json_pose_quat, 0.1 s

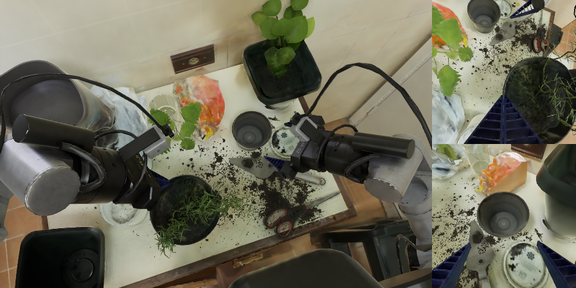R 384 -197 87, 61 50 -62, 64 -77 0, 103. L 339 85 203, -2 -55 -83, -94 -28 21, 3. Camera 179 33 840, 31 -10 -95, -31 -95 0
{"right": {"position": [0.384, -0.197, 0.087], "rotation": [0.150, -0.846, -0.304, -0.412], "gripper": 0.103}, "left": {"position": [0.339, 0.085, 0.203], "rotation": [0.243, 0.784, -0.550, 0.157], "gripper": 0.003}}

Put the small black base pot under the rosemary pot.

{"right": {"position": [0.384, -0.194, 0.087], "rotation": [0.151, -0.844, -0.307, -0.412]}, "left": {"rotation": [0.243, 0.783, -0.550, 0.156], "gripper": 0.000}}
